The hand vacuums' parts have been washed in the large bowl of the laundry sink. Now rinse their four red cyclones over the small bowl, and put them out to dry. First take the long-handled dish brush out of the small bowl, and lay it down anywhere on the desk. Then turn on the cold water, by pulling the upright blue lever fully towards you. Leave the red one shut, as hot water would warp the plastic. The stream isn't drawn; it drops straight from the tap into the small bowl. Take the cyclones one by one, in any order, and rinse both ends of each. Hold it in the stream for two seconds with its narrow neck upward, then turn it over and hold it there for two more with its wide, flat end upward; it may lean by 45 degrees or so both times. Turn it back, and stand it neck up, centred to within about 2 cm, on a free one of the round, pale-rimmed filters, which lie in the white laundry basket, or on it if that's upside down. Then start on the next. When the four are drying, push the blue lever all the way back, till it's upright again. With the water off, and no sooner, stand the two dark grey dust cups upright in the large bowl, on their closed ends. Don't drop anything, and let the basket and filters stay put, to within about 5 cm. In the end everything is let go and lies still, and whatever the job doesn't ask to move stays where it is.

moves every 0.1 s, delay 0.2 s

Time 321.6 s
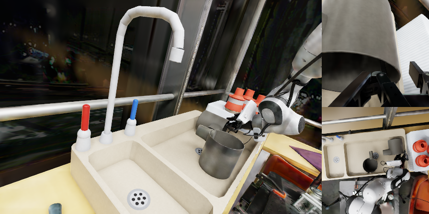C520 R614576459462545581551438559041e617455339

R499505502
hold
R500498500
R500496500
R501496499
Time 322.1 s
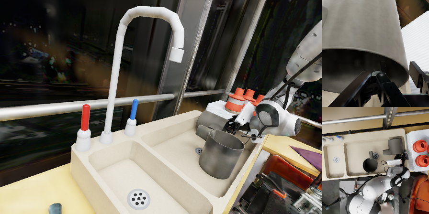C520 R613579460461546580551439560041e615458341

R501497499
R501497498
R500497498
R500497498
R500497498
R500497498
R500498498
R501498498
R501499497
R501500497
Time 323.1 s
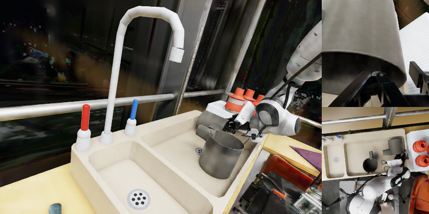C520 R613578461461546580551438560041e615458341

R501501497500500500460
R501501498501500500460
R500500499501500500464
R499500500501499500474
R499499501501499500484
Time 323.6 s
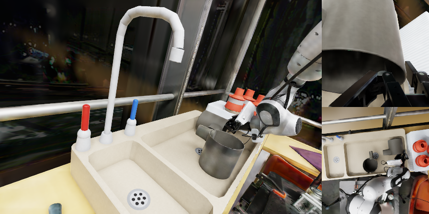C520 R613578460461546580551439560017e616457340

R499499501501499500492
R499500501501500499492
R500501501501500499492
hold
hold
